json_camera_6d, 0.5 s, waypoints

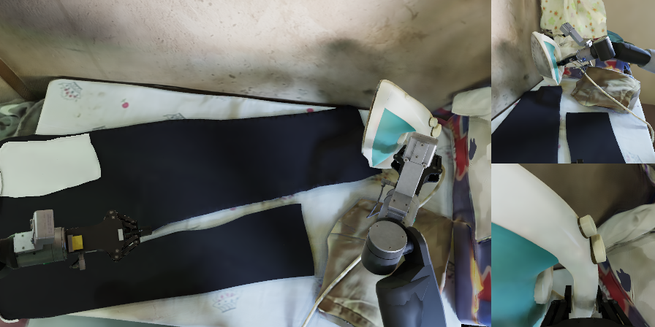R 349 -29 861, 49 -64 60, 87 36 -33, 28. L -180 123 802, 94 -10 31, 21 93 -31, 0. Camera 948, 0 -31 -95
{"right": {"position": [0.349, -0.029, 0.861], "rotation": [0.001, -0.683, -0.731, 0.873, 0.357, -0.332], "gripper": 0.028}, "left": {"position": [-0.180, 0.123, 0.802], "rotation": [0.259, -0.357, -0.897, 0.206, 0.928, -0.310], "gripper": 0.000}}

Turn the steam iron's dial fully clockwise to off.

{"right": {"position": [0.394, -0.018, 0.903], "rotation": [0.273, -0.514, -0.813, 0.799, 0.592, -0.106], "gripper": 0.000}, "left": {"position": [-0.181, 0.123, 0.802], "rotation": [0.259, -0.361, -0.896, 0.201, 0.927, -0.316], "gripper": 0.000}}
